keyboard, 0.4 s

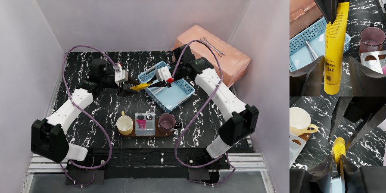R 20 645 444, -92 34 -21, -36 -50 79, 14. L -37 682 453, 99 16 2, -1 18 -98, 40. Camera 943, 0 86 51, 100 0 0

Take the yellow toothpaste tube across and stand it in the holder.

R> d13 f2 s15 k7 e7 l5 x14 L> a17 f19 w22 k5 q9 j5 x4
